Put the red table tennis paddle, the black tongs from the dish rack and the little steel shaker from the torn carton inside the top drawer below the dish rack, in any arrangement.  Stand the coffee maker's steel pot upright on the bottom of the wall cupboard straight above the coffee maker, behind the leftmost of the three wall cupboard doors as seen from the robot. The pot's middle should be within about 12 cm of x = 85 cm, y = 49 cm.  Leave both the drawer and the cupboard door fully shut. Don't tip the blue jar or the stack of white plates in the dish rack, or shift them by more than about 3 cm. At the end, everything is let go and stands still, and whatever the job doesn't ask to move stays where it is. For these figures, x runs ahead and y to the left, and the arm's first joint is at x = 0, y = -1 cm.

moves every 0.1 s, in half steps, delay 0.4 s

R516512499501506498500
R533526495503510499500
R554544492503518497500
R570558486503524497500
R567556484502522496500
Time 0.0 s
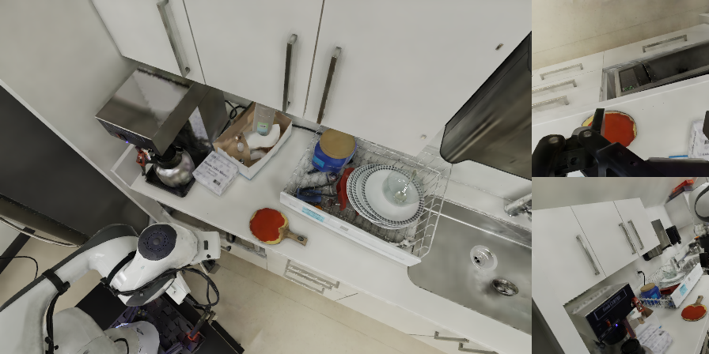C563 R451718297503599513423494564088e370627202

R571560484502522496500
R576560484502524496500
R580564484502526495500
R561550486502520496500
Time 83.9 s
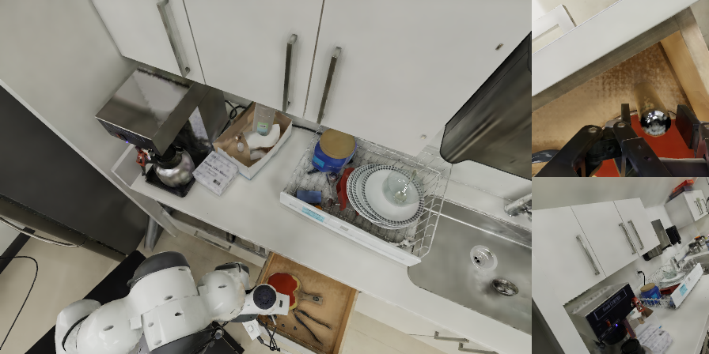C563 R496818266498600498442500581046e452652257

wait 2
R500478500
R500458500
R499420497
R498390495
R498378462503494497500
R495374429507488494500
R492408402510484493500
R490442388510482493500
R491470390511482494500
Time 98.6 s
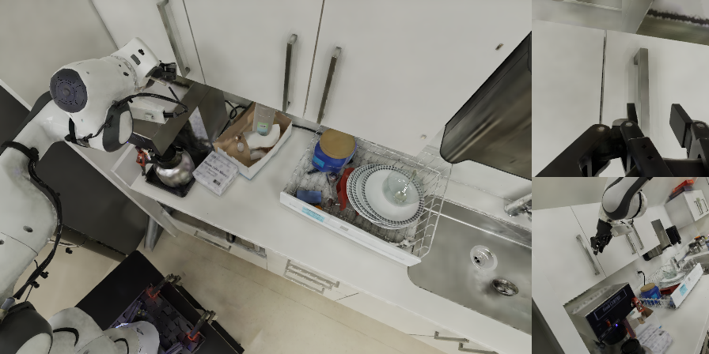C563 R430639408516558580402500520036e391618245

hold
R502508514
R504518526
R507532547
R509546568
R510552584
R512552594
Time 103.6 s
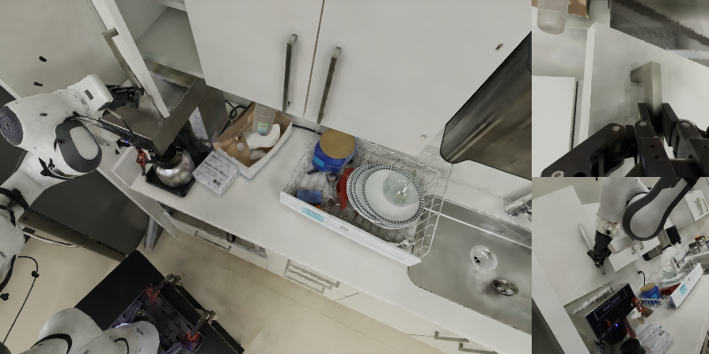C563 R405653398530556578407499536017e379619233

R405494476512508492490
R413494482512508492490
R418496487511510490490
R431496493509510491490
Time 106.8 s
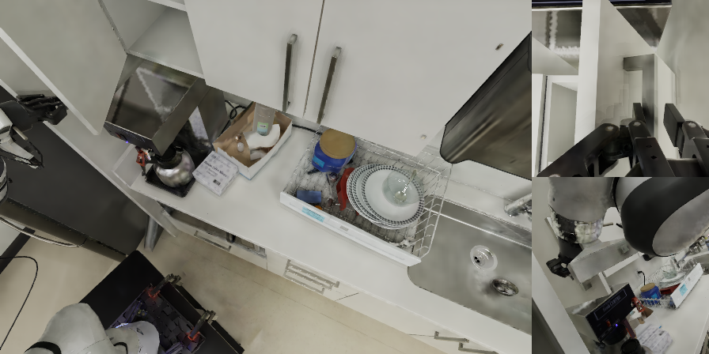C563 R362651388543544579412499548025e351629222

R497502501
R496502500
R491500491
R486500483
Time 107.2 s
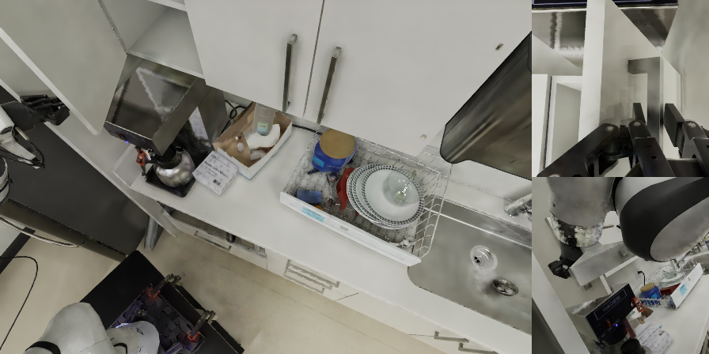C563 R363652389545544578414500550025e349630222

R476500465
R473502448
R474500422
R478500404
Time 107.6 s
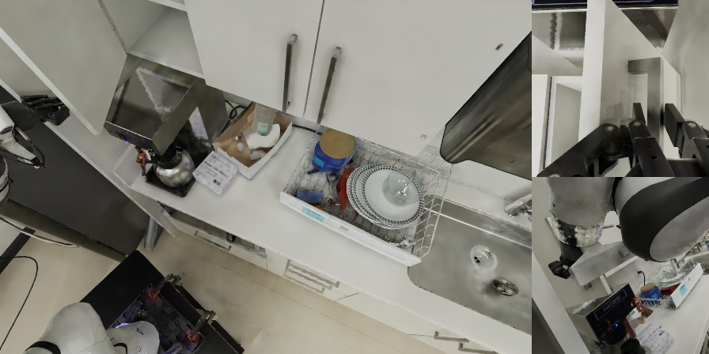C563 R363653389545544578413500550025e349630222

R486498406
R511504404490494502500
R535512404482488505500
R546516418480486506500
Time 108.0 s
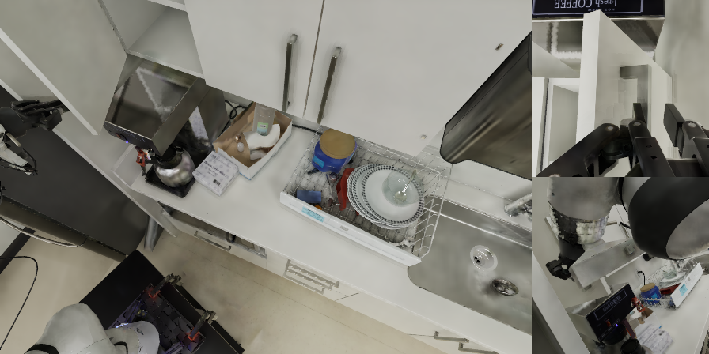C563 R358653383543544579412500548025e348631216

R560526431472480509500
R570536444466476511500
R555536461469480510500
R555544466466476511500
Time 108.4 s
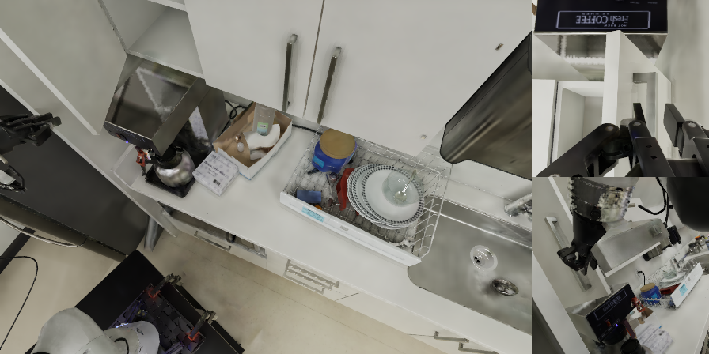C563 R358651371541547578411501546025e352633204

R556550468462472511500
R542546475469476510500
R547554475467472509500
R551564475465470510500
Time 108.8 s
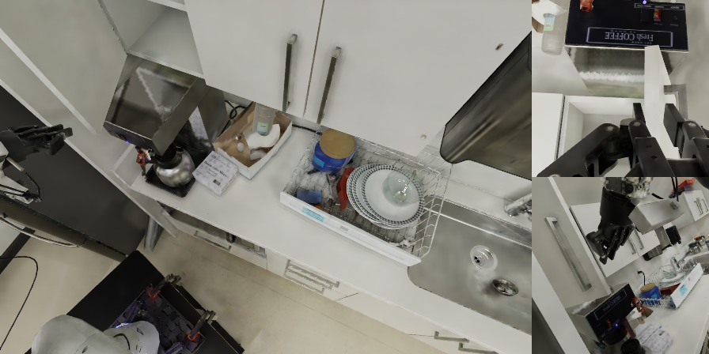C563 R368652362532557576407502538025e364631197

R538560480470474508500
R542566484472470509500
R542578484469466510500
R534574487473470507500
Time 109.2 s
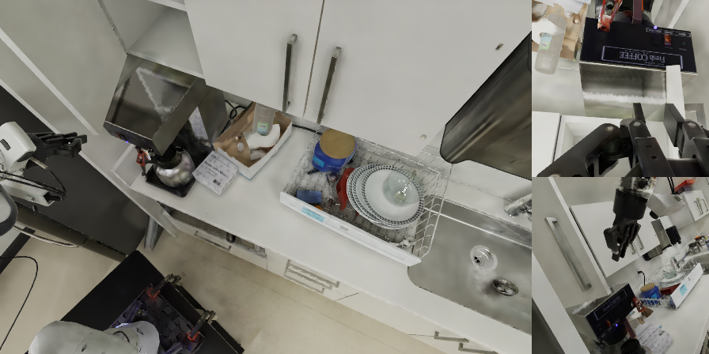C563 R378655358520569570404502527025e375628195

R536582492474468508500
R536592494474466508500
R528590495476468509500
R529598498476466509500
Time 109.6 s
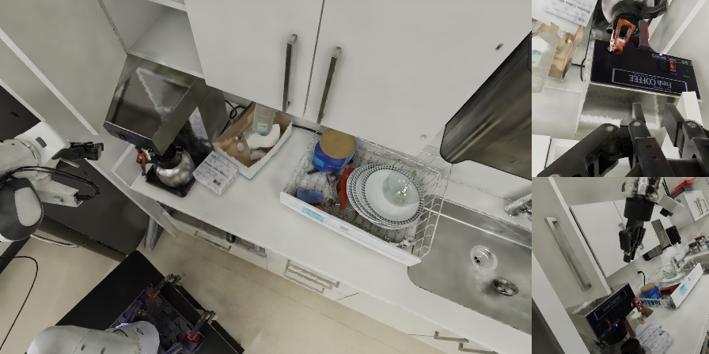C563 R386661355508577563401500513025e384627196

R528602502477464507500
R525604503479464508500
R526608505479464508500
R528612506481464509500
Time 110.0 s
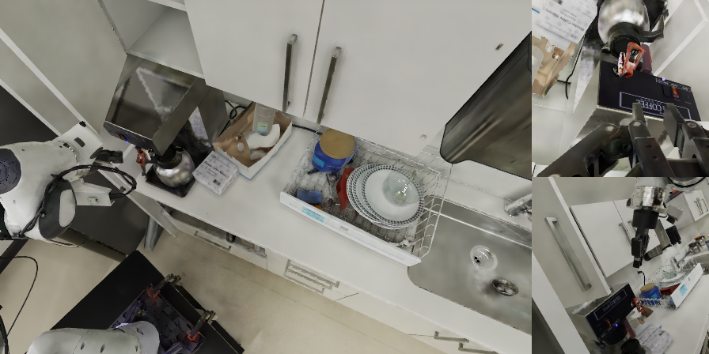C563 R393668354498582557400497501025e390625197

R525610507481464507500
R525612507481462507500
R525612507480462506500
R527608508480462506500
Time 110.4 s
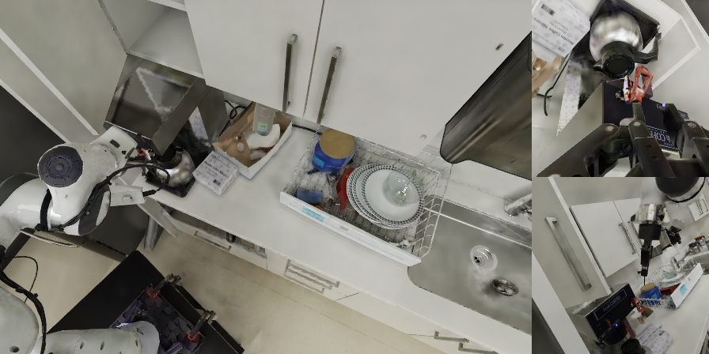C563 R399679354486585550401492486025e397624202

R527606512481464507500
R528606515481464507500
R527608517482464505500
R519614522489468506500
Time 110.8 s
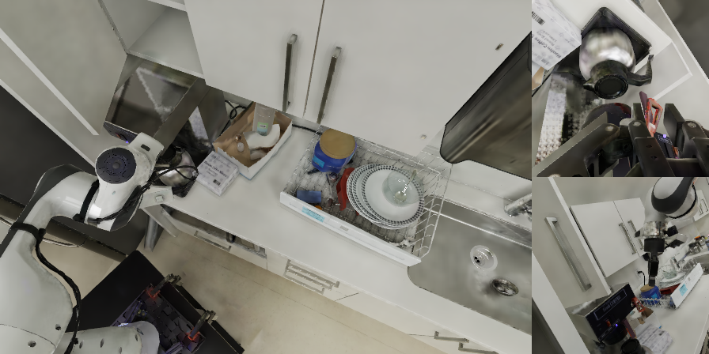C563 R406694354473587541406486468025e403621211

R508616526495472506500
R502620525498474508500
R498596519498482504500
R487590523505490504500
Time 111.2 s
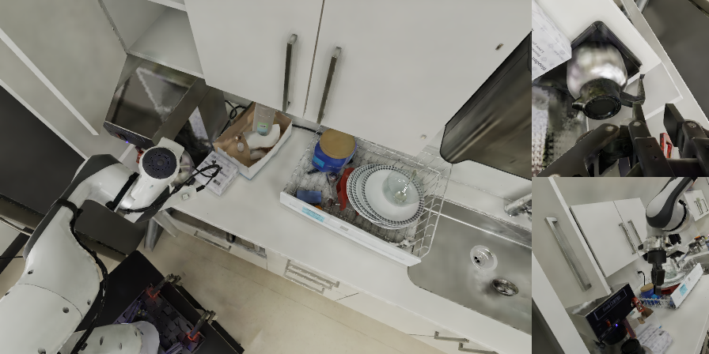C563 R411707355462587532414479454025e405620222

R471588529513496506500
R461590528518500508500
R448598522523506508500
R441598519527512508500
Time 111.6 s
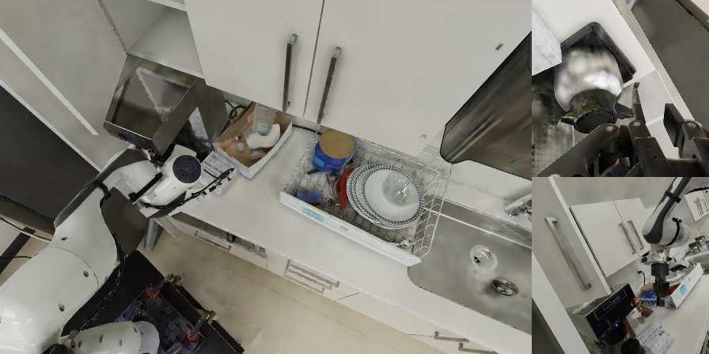C563 R412720358454583530420475445025e405619234

R453580507519510502500
R447576505519512502511
R440568510524516505511
R429572516532518508508
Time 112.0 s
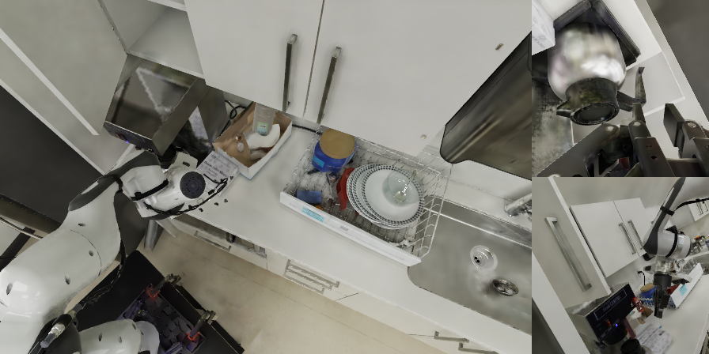C563 R406729364448574543420477444025e402619242

R424582513532520508500
R426582512528518506500
R433576511524514505500
R443566509521510503500
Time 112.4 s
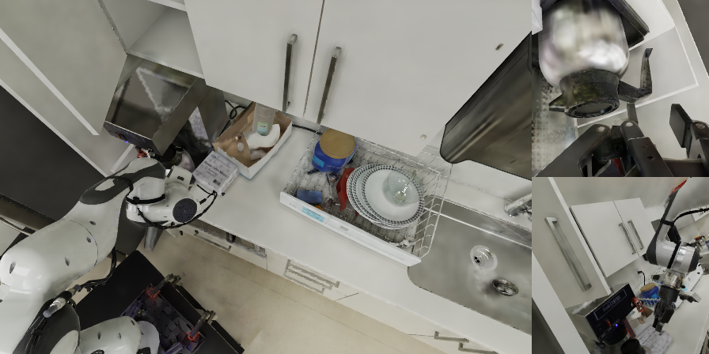C563 R398736369449562560416480449036e399619247

R459552503513502501500
R464544501511500501500
R467538500510500502500
R464536497508502502500
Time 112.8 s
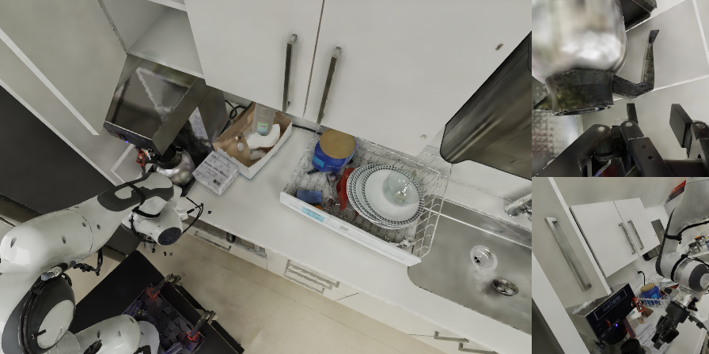C563 R388743372455546576411483458036e394621256

R464538492506500501500
R465538490504498500500
R465536490504498500500
R467534491504498500500
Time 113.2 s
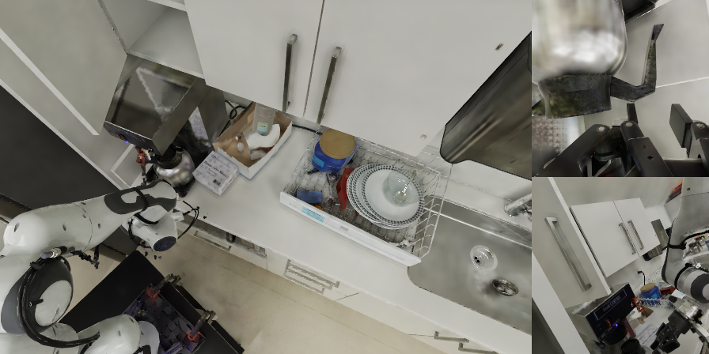C563 R385747375458539582409484461036e390623262

R465534490506498501500
R470532489
R474530484
R479528484496494498500e474510514
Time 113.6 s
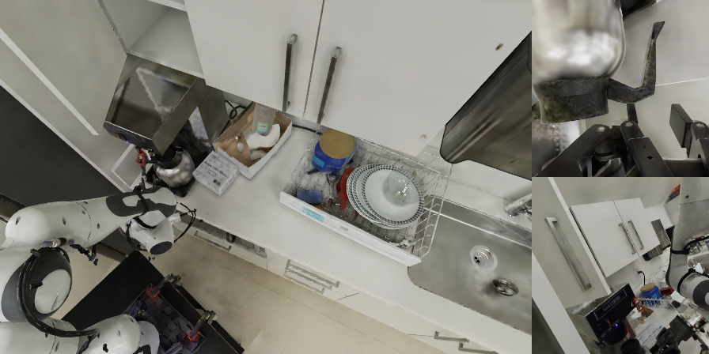C563 R382749376460534585408484463036e388624265

R479522484496494498500e476506509
R481520485496494498500
R481520483496494498500
R489518486
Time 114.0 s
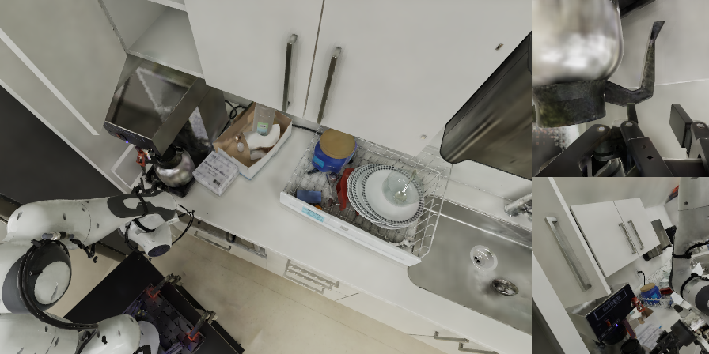C563 R380750377461531587408485464036e386626268

R493514490
R498506495
hold
hold
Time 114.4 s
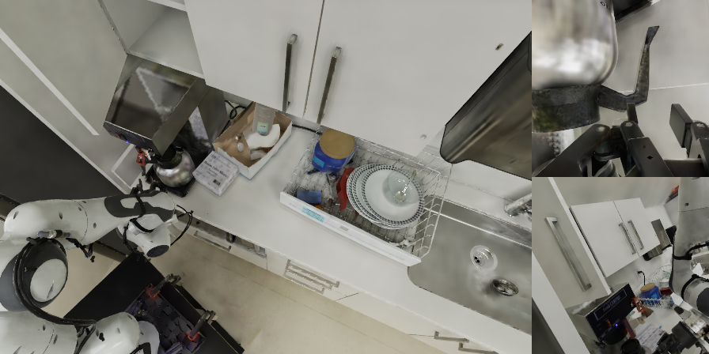C563 R378752375460532586408485463036e384626268

hold
hold
hold
hold
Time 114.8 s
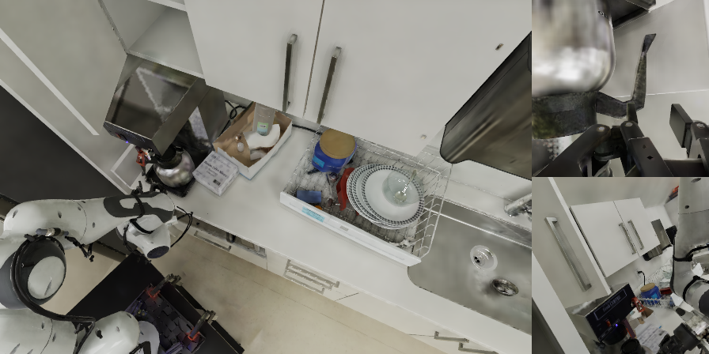C563 R378753375460533585409486462036e383627269

hold
hold
hold
hold
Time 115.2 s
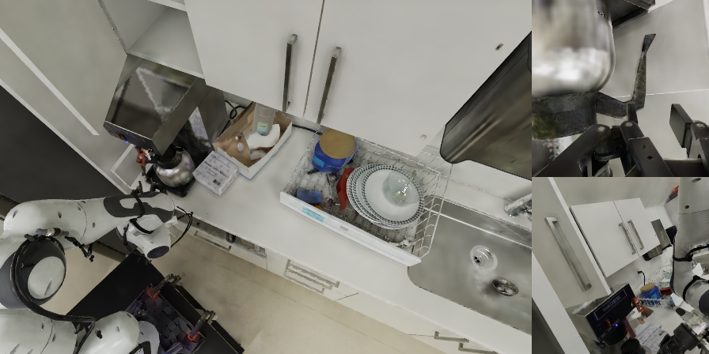C563 R378753374459533585409485462036e383627269

hold
hold
hold
hold
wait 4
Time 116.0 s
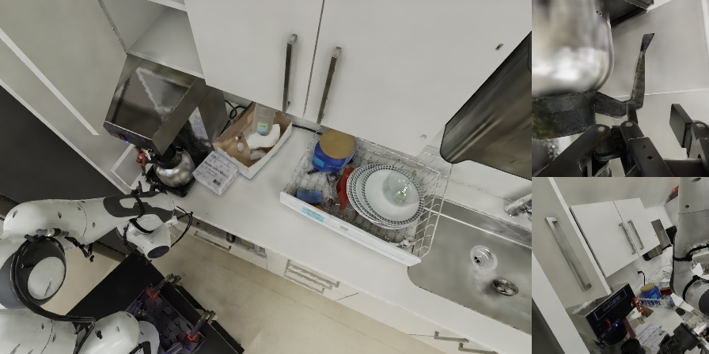C563 R378753374459533585409485462036e383627269

R493508515
R487516529
R474528552500504500500
R461542570
R463548562
R463554562
R470554561e434552558
